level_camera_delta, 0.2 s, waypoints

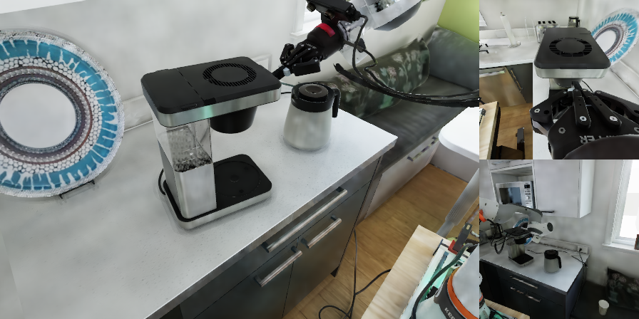R 87 310 672, -81 42 -42, -46 0 89, 1. Camera 810, 0 64 76, 100 0 0

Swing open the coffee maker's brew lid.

R500499498500499500499
